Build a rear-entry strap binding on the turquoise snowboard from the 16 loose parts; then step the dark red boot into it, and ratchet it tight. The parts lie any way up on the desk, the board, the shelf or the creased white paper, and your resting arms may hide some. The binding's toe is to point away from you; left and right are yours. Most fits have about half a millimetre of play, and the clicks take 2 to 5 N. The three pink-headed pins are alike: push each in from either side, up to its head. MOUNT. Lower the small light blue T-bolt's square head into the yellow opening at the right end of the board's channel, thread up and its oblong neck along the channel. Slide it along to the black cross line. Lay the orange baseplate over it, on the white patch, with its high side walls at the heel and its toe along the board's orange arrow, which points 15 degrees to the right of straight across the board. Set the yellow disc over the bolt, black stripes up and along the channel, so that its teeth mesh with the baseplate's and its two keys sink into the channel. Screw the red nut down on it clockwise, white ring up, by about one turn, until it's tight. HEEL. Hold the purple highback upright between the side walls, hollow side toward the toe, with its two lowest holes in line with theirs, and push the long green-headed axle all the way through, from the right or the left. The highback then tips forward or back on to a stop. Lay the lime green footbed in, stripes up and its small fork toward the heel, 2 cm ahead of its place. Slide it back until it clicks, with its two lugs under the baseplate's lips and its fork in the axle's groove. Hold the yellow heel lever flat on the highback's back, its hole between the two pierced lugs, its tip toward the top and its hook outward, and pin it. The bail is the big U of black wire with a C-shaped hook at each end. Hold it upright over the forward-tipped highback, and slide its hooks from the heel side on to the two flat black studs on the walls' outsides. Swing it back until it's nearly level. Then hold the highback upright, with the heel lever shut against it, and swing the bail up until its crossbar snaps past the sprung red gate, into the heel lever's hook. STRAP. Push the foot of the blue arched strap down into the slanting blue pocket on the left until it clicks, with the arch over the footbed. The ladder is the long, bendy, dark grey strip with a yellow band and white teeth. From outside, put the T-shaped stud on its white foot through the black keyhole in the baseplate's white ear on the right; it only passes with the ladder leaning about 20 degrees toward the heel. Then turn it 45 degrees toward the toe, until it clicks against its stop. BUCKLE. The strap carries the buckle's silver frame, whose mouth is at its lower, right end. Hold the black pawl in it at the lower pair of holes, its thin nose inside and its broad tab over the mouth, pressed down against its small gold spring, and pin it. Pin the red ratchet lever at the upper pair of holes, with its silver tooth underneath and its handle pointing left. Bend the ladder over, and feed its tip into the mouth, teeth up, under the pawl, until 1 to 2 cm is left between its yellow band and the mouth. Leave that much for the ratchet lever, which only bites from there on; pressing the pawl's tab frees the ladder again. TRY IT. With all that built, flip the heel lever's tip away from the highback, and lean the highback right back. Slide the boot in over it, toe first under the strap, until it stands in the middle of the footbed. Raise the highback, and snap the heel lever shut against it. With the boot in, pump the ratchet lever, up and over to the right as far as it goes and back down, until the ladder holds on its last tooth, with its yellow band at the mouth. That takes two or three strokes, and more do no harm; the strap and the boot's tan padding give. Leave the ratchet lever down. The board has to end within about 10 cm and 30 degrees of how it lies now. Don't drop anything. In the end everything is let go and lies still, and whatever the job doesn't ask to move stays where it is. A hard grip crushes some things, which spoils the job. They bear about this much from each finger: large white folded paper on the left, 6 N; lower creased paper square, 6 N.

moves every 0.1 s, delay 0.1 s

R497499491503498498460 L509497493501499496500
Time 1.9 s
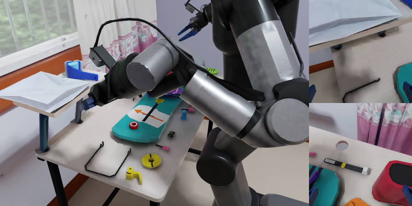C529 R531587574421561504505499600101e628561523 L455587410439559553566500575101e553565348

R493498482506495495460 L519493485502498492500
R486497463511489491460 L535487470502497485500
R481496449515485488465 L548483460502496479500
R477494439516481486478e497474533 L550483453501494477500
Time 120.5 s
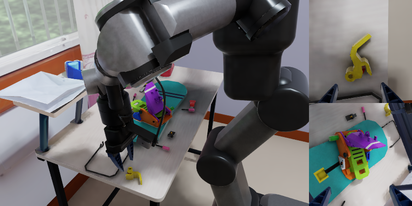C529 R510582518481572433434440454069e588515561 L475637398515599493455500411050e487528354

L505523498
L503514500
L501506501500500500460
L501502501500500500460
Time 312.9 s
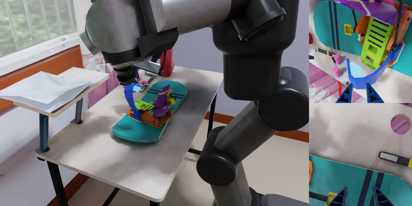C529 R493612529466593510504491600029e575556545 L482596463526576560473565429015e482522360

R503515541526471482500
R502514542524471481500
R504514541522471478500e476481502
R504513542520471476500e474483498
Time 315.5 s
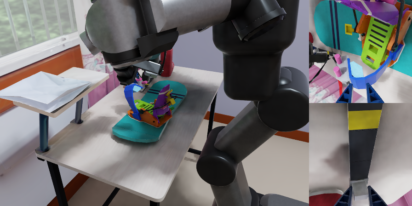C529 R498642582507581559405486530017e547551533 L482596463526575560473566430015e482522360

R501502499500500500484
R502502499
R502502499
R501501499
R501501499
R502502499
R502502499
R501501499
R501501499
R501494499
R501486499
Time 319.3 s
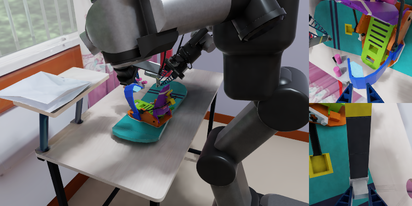C529 R504629522428565476435449557017e604542553 L482596463526575560473566430015e482522360

R500521446475495512490
R496521461484496508490
R496523474491497504490
R495516486496499502490
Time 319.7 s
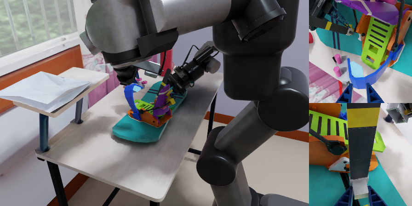C529 R502637504421542455439458567017e601556545 L482596463526575560473566430015e482522360

R497512492e497512490
R499505496
hold
hold
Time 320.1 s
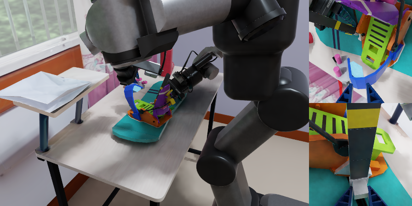C529 R501640501421540454439458568017e598560542 L482596463526575560473566430015e482522360

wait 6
R499501499500499498490
R498502497500499497490
R498500498
R498499497
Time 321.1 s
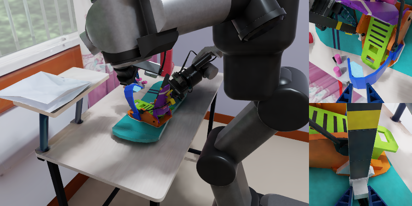C529 R501641500422542454438460568017e597560542 L482596463526575560473566430015e482522360

R498500496
R497500495
R500500500
R500500500
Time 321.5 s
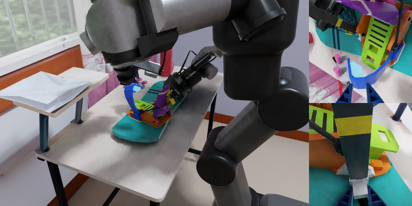C529 R500641500422543454438460568016e597560542 L482596463526575560473566430015e482522360

hold
hold
hold
R499498499
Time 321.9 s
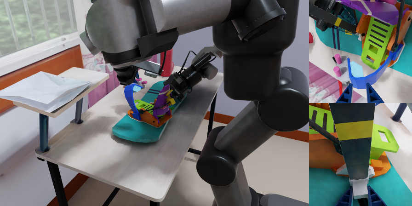C529 R501642500422543454438460567016e597560542 L482596463526575560473566430015e482522360

R499497498501500499490
R499498499500500498490
R499499500498500497490
R500500500501500502490
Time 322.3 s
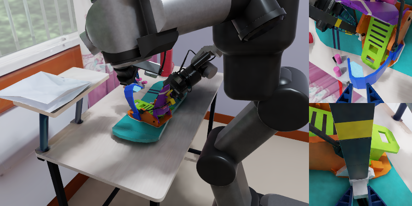C529 R500641500423544454437462568016e597560542 L482596463526575560473566430015e482522360

R500500500505500507490
R501499499500501501490
R501499498495501494490
R500498499498499497490
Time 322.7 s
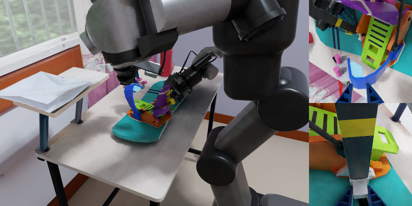C529 R501641500422543454438461568016e598560541 L482596463526575560473566430015e482522360

R499497500502499502490
R499498500503500504490
R498499500502500504490
R499500500498500499490
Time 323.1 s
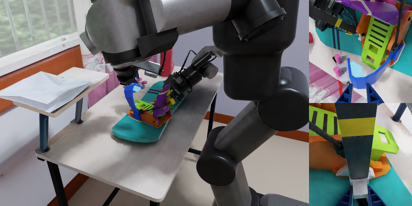C529 R501641500422543455438459567016e598560542 L482596463526575560473566430015e482522360

R500500499495500494490
R500499499497500496490
hold
hold
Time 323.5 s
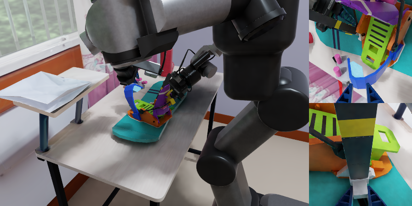C529 R501641500424545453437464569016e596559543 L482596463526575560473566430015e482522360

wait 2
R498499499501500501490
R497499497
R496499496501500502490
R496499496
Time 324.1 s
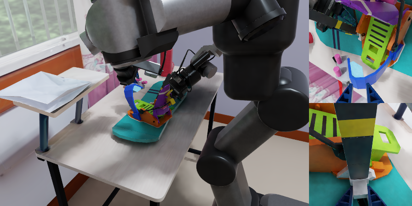C529 R500641499423545454437463568016e596559543 L482596463526575560473566430015e482522360

R496499495501500502490
R500500500500500500490
R500500500500500500490
hold
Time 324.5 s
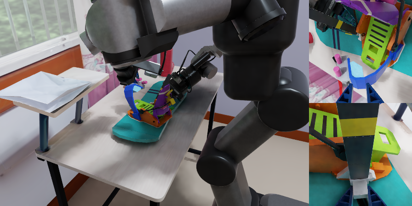C529 R500641499423544454438461568016e597560542 L482596463526575560473566430015e482522360

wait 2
R498499499500500501490
R498499499500500502490
R498500500499500501490
R498501500498500498490
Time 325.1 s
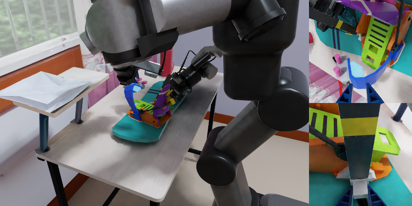C529 R500641499422543454438460568016e597560542 L482596463526575560473566430015e482522360

R499501499501500502490
R500501498505500506490
R500499498500500501490
R500498498495500494490
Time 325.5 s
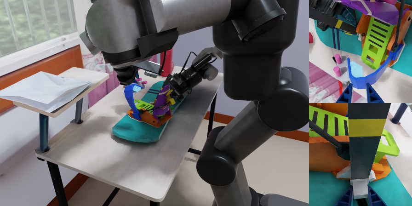C529 R500641499421542455439457567016e598561541 L482596463526575560473566430015e482522360

R499498499498499497490
R497497500502499502490
R497499500502500504490
R497501500502500504490
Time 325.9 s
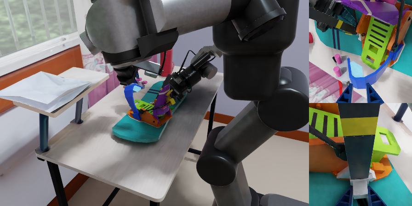C529 R500641499423543454438460567016e597560542 L482596463526575560473566430015e482522360

R498500500499500499490
R499500499495500494490
R499499499497500496490
hold
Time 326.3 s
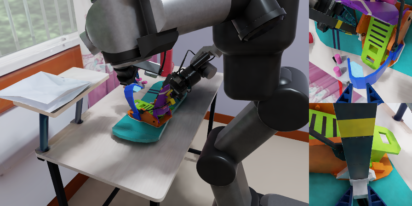C529 R500641499423544453437463568016e596560542 L482596463526575560473566430015e482522360

hold
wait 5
R498499498
R496499496501500502490
R495499495502500503490
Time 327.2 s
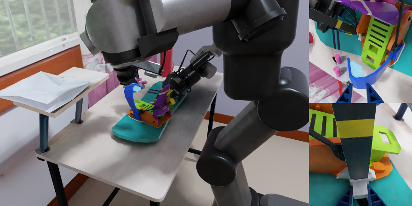C529 R500641499424544453437463568016e596559543 L482596463526575560473566430015e482522360

R500500500500500500490
R500500500500500500490
hold
hold
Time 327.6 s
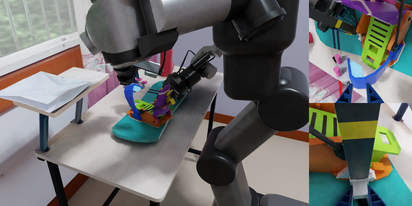C529 R500641499423544454437461567016e596560542 L482596463526575560473566430015e482522360

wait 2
R499499499
R498498499500500502490
R499499499499500501490
R500501499498500498490
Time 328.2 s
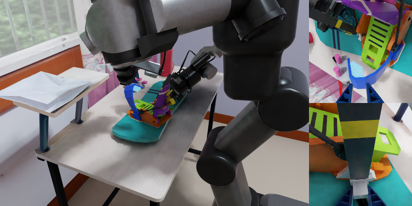C529 R500641499423543454438460567016e597560542 L482596463526575560473566430015e482522360

R500500498501500502490
R501498497505500506490
R501497498500500501490
R500495499494500494490
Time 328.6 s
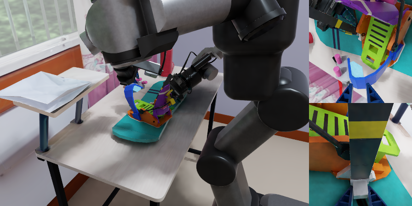C529 R500641499421542455439457567016e598561541 L482596463526575560473566430015e482522360

R498497500497499497490
R495499502502499503490
R496501501503500504490
R497502500502501504490
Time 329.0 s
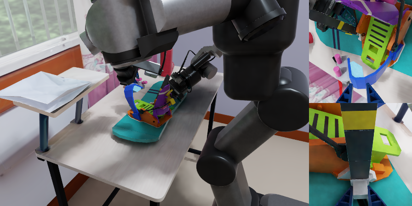C529 R500641499423543453437460567016e596560542 L482596463526575560473566430015e482522360

R498501500499501499490
R499499499495500494490
R499498499497500495490
hold
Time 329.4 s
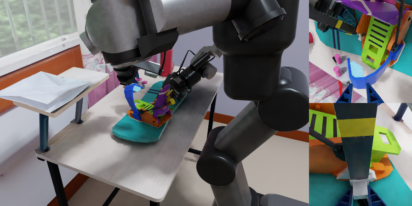C529 R500641499423544453437463568016e596560542 L482596463526575560473566430015e482522360

hold
hold
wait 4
R498498498500500502490
R497498496501500503490
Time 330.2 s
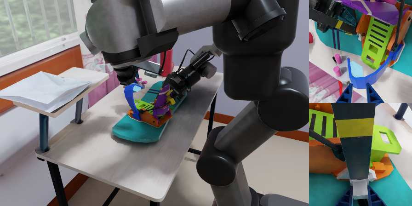C529 R500641499424545453437463568016e596559543 L482596463526575560473566430015e482522360

R496498495502500504490
R500500500500500500490
R500500500500500500490
R500499500
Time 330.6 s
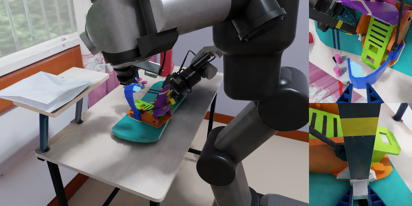C529 R500641499423544454438461568016e597560542 L482596463526575560473566430015e482522360

hold
hold
hold
R502499503
R504499505
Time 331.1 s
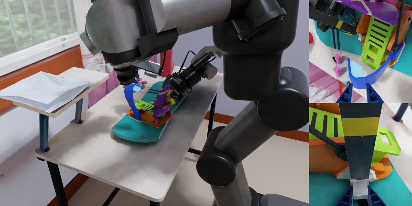C529 R500641499423544454438460567016e597560542 L482596463526575560473566430015e482522360

R505499508
R505500510500500501490
R504500509
R501500507
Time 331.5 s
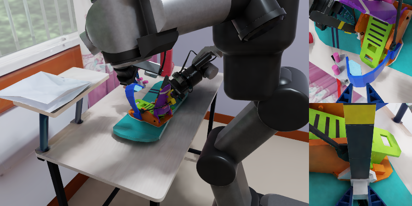C529 R501641500422542453438460567015e597560542 L482596463526575560473566430015e482522360

R500500506
R500500506
R500500506
R500500506
R500500506
R500500506
R502500507500498498490
R503500508500496497490
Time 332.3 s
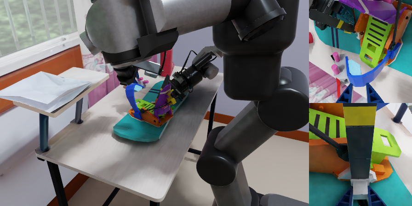C529 R502641500423542452437461567015e597559542 L482596463526575560473566430015e482522360

R501500507501496498490
R499500504501497498490
R498501500
R497501500
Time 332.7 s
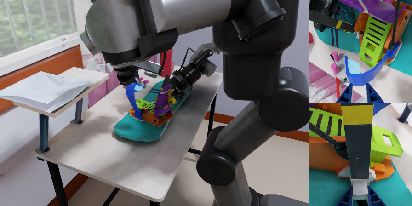C529 R502641501427545449433462564015e594556545 L482596463526575560473566430015e482522360

R496501498
R500500500
R500500500
hold
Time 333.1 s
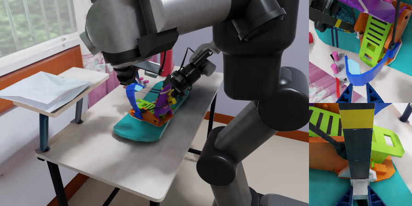C529 R502641500427545449432462563016e594556545 L482596463526575560473566430015e482522360

hold
hold
R499500501
R497501502
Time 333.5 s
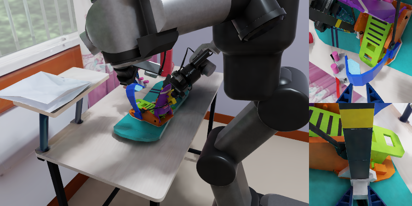C529 R502641500427545449432462563016e593556545 L482596463526575560473566430015e482522360

R497501502499500499490
R497501502498501497490
R498502502501501501490
R499502503505500506490
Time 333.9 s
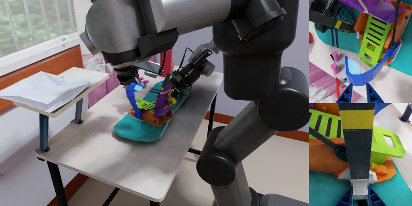C529 R502641500427545448432464564015e592556546 L482596463526575560473566430015e482522360

R500501503501501501490
R501501502497501494490
R500500503499500497490
R499499503502500501490
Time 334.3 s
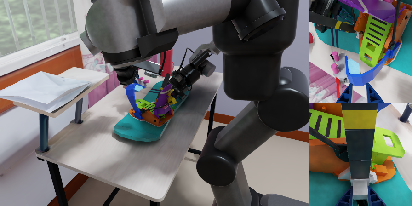C529 R502641500427545448432464564015e593557545 L482596463526575560473566430015e482522360

R498500503503500503490
R497501503503500503490
R498501502499501498490
R500501502496501494490
